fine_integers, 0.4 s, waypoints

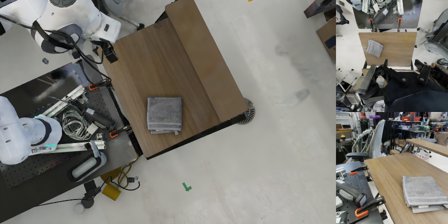R 457 130 415, 10 -4 -99, -4 100 -4, 90. Camera 511 -268 1326, 5 11 -99, 92 -39 0
45661,13030,41487,-637,30456,-642,9040

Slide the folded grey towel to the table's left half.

48454,-1786,32258,7367,29753,-519,9040
